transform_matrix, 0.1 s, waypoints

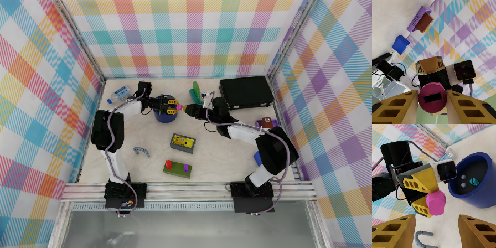R 350 2 212, 46 86 -22, 41 -43 -80, 43. L 371 52 200, -9 -99 -14, 66 -17 73, 27. Camera -172 1 967, 50 1 -87, -1 -100 -1
right matrix: 0.783 0.414 0.464 0.350 -0.283 -0.426 0.859 0.002 0.554 -0.804 -0.217 0.212; gripper: 0.043
left matrix: 0.747 0.658 -0.094 0.371 0.022 -0.166 -0.986 0.052 -0.665 0.734 -0.139 0.200; gripper: 0.027

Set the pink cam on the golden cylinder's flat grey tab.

right matrix: 0.781 0.428 0.455 0.357 -0.283 -0.407 0.869 0.018 0.557 -0.807 -0.196 0.205; gripper: 0.044
left matrix: 0.750 0.656 -0.092 0.372 0.024 -0.165 -0.986 0.052 -0.661 0.737 -0.140 0.200; gripper: 0.000
